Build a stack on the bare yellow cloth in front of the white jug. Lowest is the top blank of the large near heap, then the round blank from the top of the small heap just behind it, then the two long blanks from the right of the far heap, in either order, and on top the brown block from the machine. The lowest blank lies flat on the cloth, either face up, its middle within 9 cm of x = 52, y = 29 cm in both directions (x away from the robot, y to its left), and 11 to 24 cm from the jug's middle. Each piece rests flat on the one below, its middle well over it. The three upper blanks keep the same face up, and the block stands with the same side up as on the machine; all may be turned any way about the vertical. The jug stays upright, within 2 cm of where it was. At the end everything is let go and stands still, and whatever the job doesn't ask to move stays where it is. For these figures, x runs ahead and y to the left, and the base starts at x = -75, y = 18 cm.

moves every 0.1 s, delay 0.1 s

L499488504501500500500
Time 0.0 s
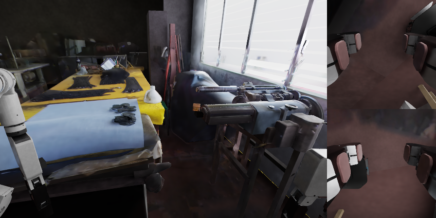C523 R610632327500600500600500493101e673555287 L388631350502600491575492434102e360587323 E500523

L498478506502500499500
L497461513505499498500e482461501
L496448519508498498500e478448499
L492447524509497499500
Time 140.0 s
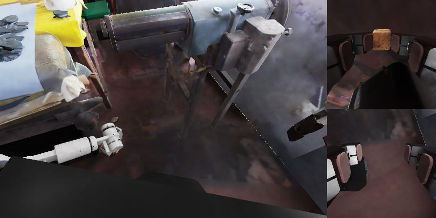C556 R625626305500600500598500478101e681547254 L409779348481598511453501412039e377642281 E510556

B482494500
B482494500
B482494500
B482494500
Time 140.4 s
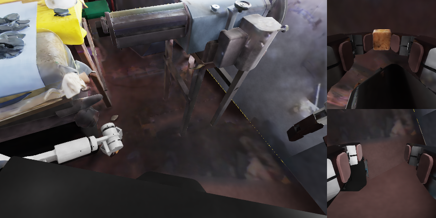C556 R628628302500600500597500478101e684549252 L412781347481598511452501412039e380644280 E510556

B482494500
B482494500
B482494500
B482494500
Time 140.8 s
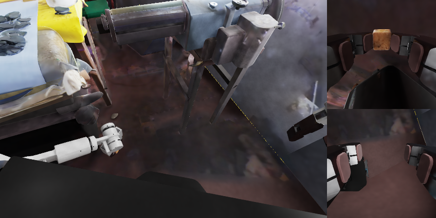C555 R628624307500600500598500478101e684545256 L412777350481598511453501412039e380640283 E510556

B482494500
B482494500
B482494500
B482494500
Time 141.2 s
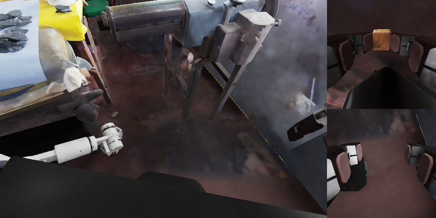C556 R625626302500600500597500477101e681547251 L409779347482598511452501412039e377641280 E510556

B482494500
B482494500
B482494500
B482494500
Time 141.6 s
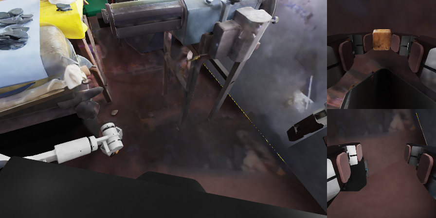C556 R627624305500600500597500478101e683545254 L412777350481598511452501412039e380640283 E510556

B482494500
B482494500
B487495500
B491497500
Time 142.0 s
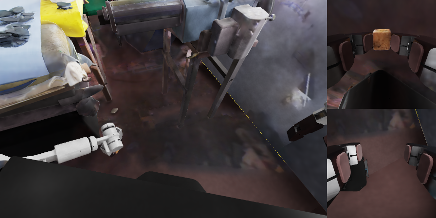C556 R624627304500600500597500477101e680548253 L409780350482598511452501412039e376643283 E510556

B495499500
hold
hold
hold
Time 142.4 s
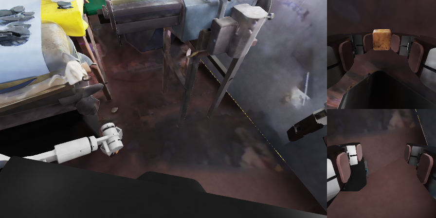C556 R625624300500600500597500477101e681544249 L409777345482598511452501412039e377639279 E510556

hold
R500493500e500493500 L501493500e499494499
R500486500e500486500 L500486500e499486499
R500483500e500483500 L500483500e499482499
R500482500e500482500 L500482500e499482499
R500482500e500482500 L500482500e499482499
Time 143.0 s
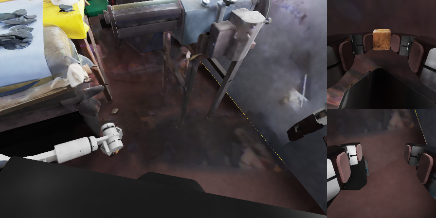C555 R627624310500600500598500479101e683545260 L411777352481598511453501412039e379640285 E510556

R500483500e500483500 L500483500e499482499
R500483500e500483500 L500483500e499482499
R500483500e500482500 L500482500e499482499
R500482500e500482500 L499482500e499482499
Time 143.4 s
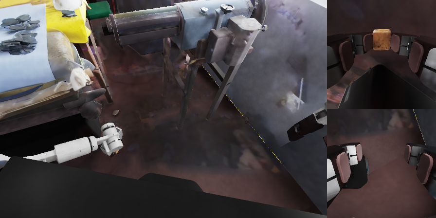C556 R628625305500600500597500478101e684546254 L412778349482598511452501412039e380641283 E510556

R500482500e500483500 L500483500e499482499
R500483500e500483500 L500483500e500482499
R500483500e500483500 L500483500e500482499
R500482500e500482500 L500482500e499482499
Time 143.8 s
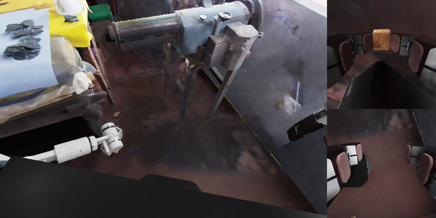C556 R625621305500600500597500478101e681542254 L410774350481598511452501412039e378637283 E510556

R500482500e500482500 L500482500e499482499
R500483500e500482500 L500483500e499482499
R500483500e500483500 L500483500e499482499
R500482500e500483500 L500482500e499482499
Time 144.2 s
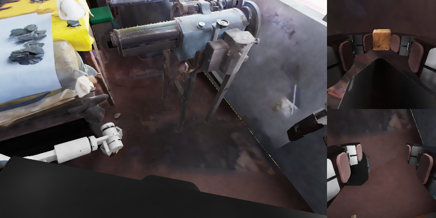C556 R624621308500600500598500478101e680542258 L407774352481598511453501412039e376637285 E510556

R500482500e500482500 L500482500e499482499
R500483500e500482500 L500483500e499482499
R500483500e500483500 L500483500e499482499
R500482500e500483500 L500482500e499482499
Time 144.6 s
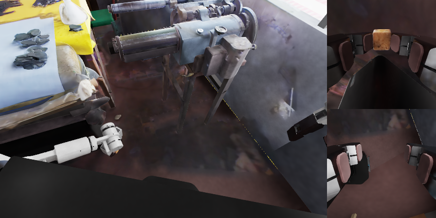C556 R621629303500600500598500478101e677550253 L405782348481598511452501412039e373645281 E510556

R500482500e500482500 L500482500e499482499
R500483500e500482500 L500483500e500482499
R500483500e500483500 L500483500e500482499
R500482500e500483500 L501482500e499482499
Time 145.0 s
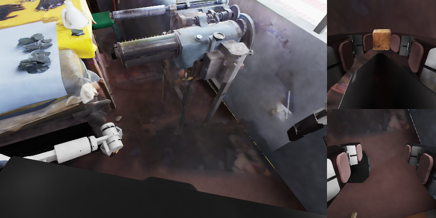C556 R625626305500600500597500478101e681548254 L409779350481598511452501412039e377642283 E510556

R500483499e500482500 L501482500e499482500
R500483500e500482500 L500483500e499482499
R500482500e500482500 L500483500e499482499
R500482500e500483500 L500482500e499482499
